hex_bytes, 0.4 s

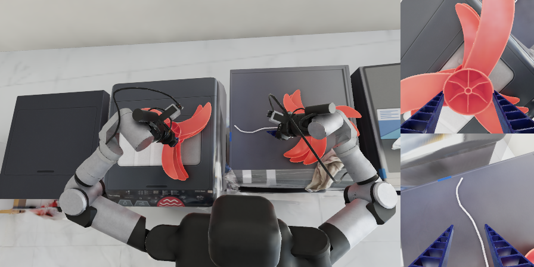R 154 1056 300, -61 76 23, 35 -1 94, 54. L -255 895 248, 18 95 25, 68 6 -73, 76. Camera 1162, -15 96 25, 99 15 0

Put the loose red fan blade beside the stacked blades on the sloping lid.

7CE827A2F8DD5996EAB5D74D7C77D480780E821A94
